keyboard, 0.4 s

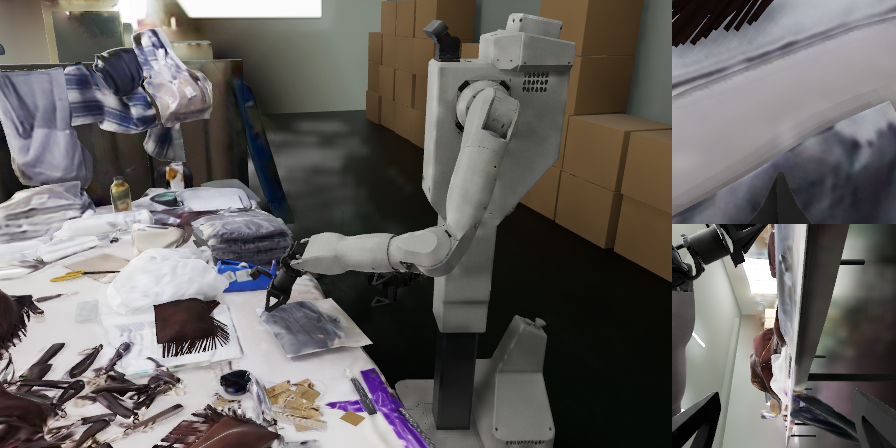R 133 919 1819, -63 -1 -78, 0 100 -1, 80. L -206 868 1619, -48 88 2, 4 0 100, 0. Base. Camera 940, 0 34 94, 100 0 0

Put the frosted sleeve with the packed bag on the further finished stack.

R> x1 L> a26 f32 s10 q1
